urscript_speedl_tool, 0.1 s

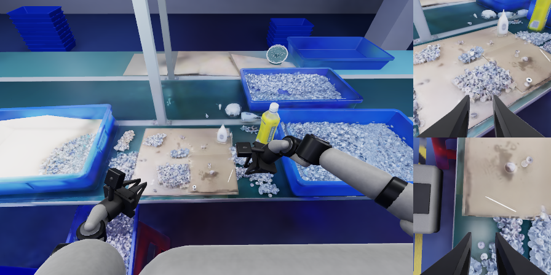R 143 569 413, -49 87 8, -6 -12 99, 23. L -200 550 343, 47 29 84, 87 0 -49, 23. Base. Camera 690, 0 71 70, 100 -1 0

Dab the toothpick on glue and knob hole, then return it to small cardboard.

speedl(in_tool([0.013, 0.025, 0.028, 0.49, -0.28, -0.49]), a=5) # right
rq_move(187) # right
speedl(in_tool([0.000, 0.000, 0.000, 0.00, 0.00, 0.00]), a=5) # left
rq_move(187) # left
set_base([0.000, 0.000, 0.00])
